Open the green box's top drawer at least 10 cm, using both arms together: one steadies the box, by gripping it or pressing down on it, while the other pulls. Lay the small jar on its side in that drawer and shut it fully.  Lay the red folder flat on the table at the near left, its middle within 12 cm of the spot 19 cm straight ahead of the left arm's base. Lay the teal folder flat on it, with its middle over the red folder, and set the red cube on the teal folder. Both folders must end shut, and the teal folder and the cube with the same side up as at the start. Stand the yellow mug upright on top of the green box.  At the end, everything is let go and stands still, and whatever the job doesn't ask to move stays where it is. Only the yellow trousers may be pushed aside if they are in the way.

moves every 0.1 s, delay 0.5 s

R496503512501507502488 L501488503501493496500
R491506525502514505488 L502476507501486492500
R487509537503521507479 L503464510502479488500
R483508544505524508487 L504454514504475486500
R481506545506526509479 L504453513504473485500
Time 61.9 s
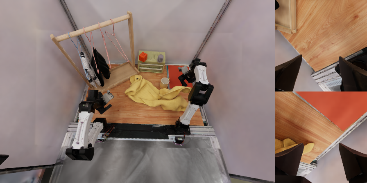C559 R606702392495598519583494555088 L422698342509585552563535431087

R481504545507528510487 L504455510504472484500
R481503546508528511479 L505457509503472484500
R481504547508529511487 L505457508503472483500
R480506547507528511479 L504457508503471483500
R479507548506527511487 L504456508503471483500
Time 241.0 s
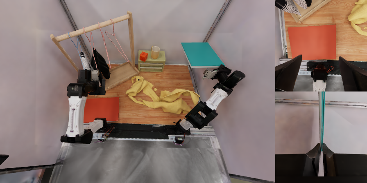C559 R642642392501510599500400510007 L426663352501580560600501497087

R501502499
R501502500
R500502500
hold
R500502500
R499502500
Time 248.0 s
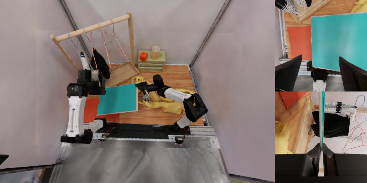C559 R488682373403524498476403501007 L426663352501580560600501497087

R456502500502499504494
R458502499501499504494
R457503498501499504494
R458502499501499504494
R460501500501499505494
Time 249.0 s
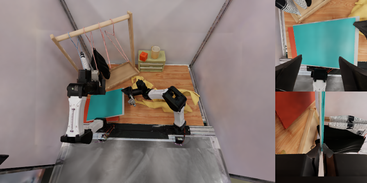C559 R459699372404526493474403500007 L426663352501580560600501497087

R481493496500498504494
R483493497501499504494
R484491497501499504494
R484490497501499504494
R484490496500498504494
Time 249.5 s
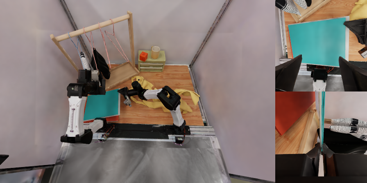C559 R451702373404525493475403500007 L426663352501580560600501497087

R486490496500498504494
R489490496500498504494
R491490496500499504494
R492489496500499504494
R492488496500499504494
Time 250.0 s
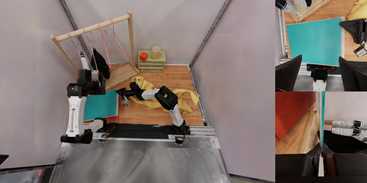C559 R447704373404526493474403499007 L426663352501580560600501497087

R492488496500498504494
R492487496500498504494
R493488496501498504494
R495490496501498503494
R498495497
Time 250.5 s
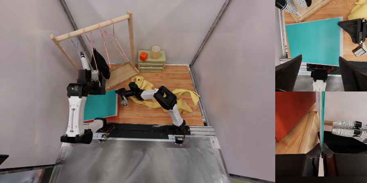C559 R445705373404526493474403500007 L426663352501580560600501497087

R500498498
hold
hold
hold
hold
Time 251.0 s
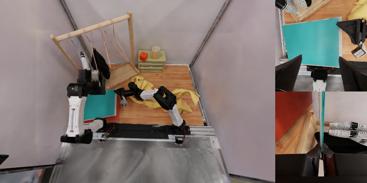C559 R443702372403523492477403499007 L426663352501580560600501497087

hold
hold
hold
hold
R500507501500501499494
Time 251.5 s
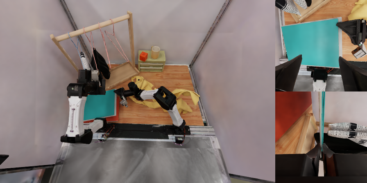C559 R443702371403522491478403499007 L426663352501580560600501497087

R499513502500502498494
R499520502500503498494
R499526504500504497494
R499530504501504494494
R500531503501504492494
R502530502502503489494
R503532502502503485494
R505535502502502482494
R507541501502502479494
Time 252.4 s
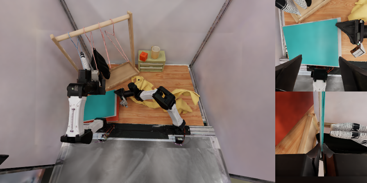C559 R443705372403523491477403499007 L426663352501580560600501497087

R510550500501503476508
R513555500500503474500
R515558499500504474500
R516558498499504474514
R516556498498504474507
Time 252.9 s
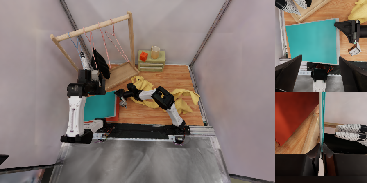C559 R442709372405529492471404498007 L426663352501580560600501497087

R515554498498504475505
R513546498498503477507
R512540497499502478510
R512539496498502478508
R514537495498502481500
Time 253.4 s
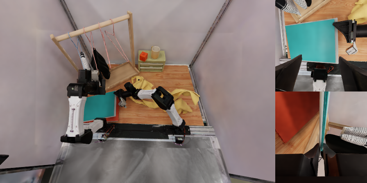C559 R441714373409542494458409497014 L426663352501580560600501497087

R515536494498501483500
R516535493498501486500
R514531494498500488500
R513528495499500489500
R512527495499500489500
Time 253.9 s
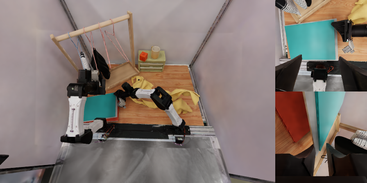C559 R441719374416555496445416498026 L426663352501580560600501497087

R511525495499500490500
R509519495498500493500
R505509497499500496500
R502502498
hold
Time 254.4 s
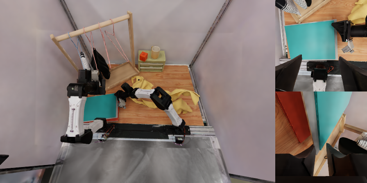C559 R443723374420560496440420499026 L426663352501580560600501497087

hold
R500498499
R500498499
R500498499
R500498500
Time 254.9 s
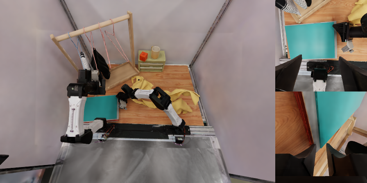C559 R445729373425566496434425500026 L426663352501580560600501497087

R500498500
R500498499
R500498499
R500498499
R499497500
R498496500
R499497500
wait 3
R508497500
R515494500
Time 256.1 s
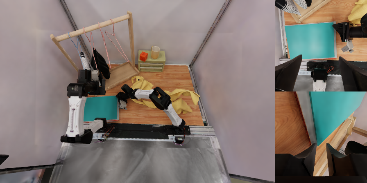C559 R445729373424565496435424500026 L426663352501580560600501497087

R528481503497506500500
R535465505496512503500
R542448512494519505500
R544439518492525507500
R544441521491528507500
R545449522489530506500
R545463523488531506500
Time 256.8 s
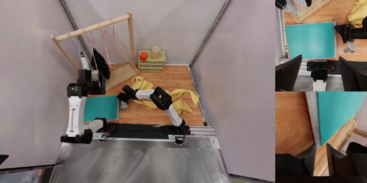C559 R449728370425566494433425501026 L426663352501580560600501497087

R544472525487531506500
R541482527486531507510
R537486530487530509510
R534488533487530511514
R532489534488529513507
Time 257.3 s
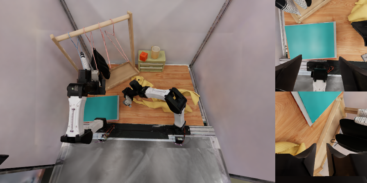C559 R463704372419558508444420521026 L426663352501580560600501497087

R530487535489529514512
R529485535490529515508
R529483535490529516512
R529482535491529517507
R531482535491530517512
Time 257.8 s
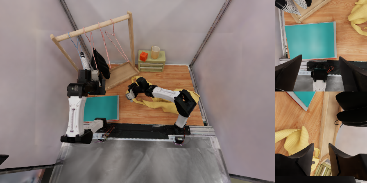C559 R476697379419553524462421547039 L426663352501580560600501497087

R531482535491530517508
R531482535491530517512
R531482535491530517507
R531483536491530517512
R529483536492529518508
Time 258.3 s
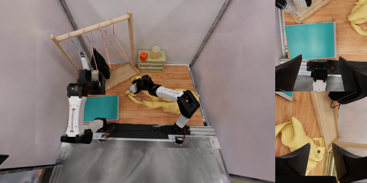C559 R485693388421545541490424564056 L426663352501580560600501497087

R527481537494529519512
R525479539495530520507
R522478541497530520509
R520478543498530520505
R518483546498530520500
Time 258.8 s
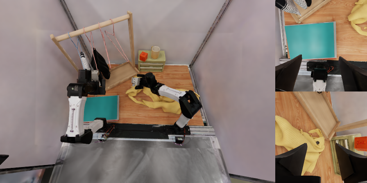C559 R494689397428539558521433571073 L426663352501580560600501497087

R518490546497531520500
R518494546498531520500
R517494546499531520500
R516492546501531520500
R515491547502532520500
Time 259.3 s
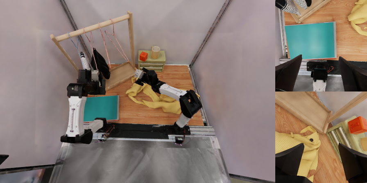C559 R500683406440531574552444565086 L426663352501580560600501497087

R514492547503532521500
R514493546503532521500
R513495545503532521500
R513496543504532521500
R512497540504531520500
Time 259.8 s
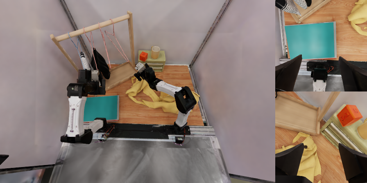C559 R503683418458525587577459549086 L426663352501580560600501497087

R513500535503528517500
R513502530502525515500
R513504520501519510500
R513508516500517508500
R513511514499516507500
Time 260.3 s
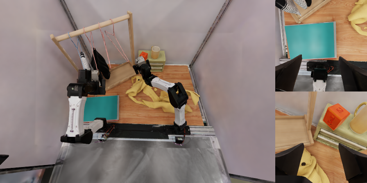C559 R503680432481517597594475522086 L426663352501580560600501497087

R511511516499515506500
R510513516499515506500
R510513515499514505500
R511513514498514505500
R511514512498512504500
